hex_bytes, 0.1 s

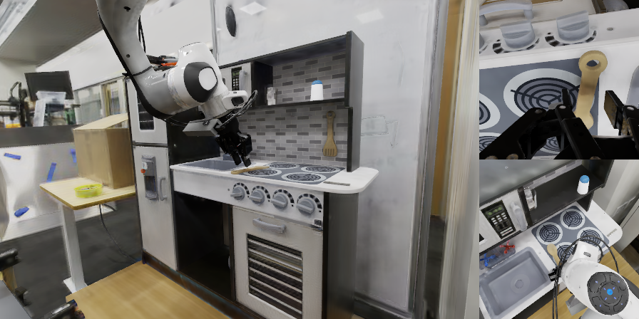R 5 112 709, 34 89 29, -66 1 75, 40. Camera 146, 0 15 99, 100 3 0

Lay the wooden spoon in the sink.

7FF7FF8218008008008E1
